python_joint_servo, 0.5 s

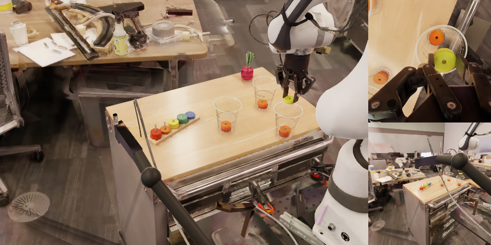R joints -24 2 7 -147 -2 148 -125, 426 -131 156, 0 0 -100, -93 -36 0, 36. Camera -492 669 913, 73 -34 -59, -42 -91 0
arm.servo_j([-0.416, 0.037, 0.115, -2.561, -0.030, 2.590, -2.186])
arm.gripper.move(0.036)

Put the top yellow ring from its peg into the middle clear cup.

arm.servo_j([-0.414, 0.144, 0.107, -2.551, -0.074, 2.716, -2.161])
arm.gripper.move(0.026)
